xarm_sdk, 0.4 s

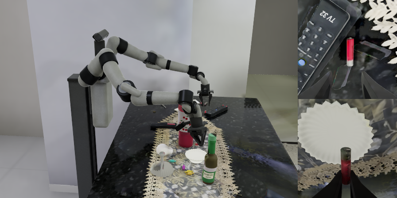R 547 -398 90, 24 -11 -96, 39 92 -1, 9. L 613 218 52, 8 -18 -98, -99 8 -10, 36. Camera 438 -1755 800, -9 93 -34, 100 10 0
right.set_servo_cartesian([547.4, -398.4, 90.0, -179.6, 15.4, 157.0])
right.set_gripper_position(88)
left.set_servo_cartesian([612.8, 217.8, 52.0, -174.2, -9.7, -95.6])
left.set_gripper_position(336)

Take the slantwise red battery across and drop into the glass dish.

right.set_servo_cartesian([547.1, -395.0, 47.7, -180.3, 14.9, 156.8])
right.set_gripper_position(48)
left.set_servo_cartesian([612.2, 213.3, 19.1, -174.8, -10.0, -95.9])
left.set_gripper_position(342)
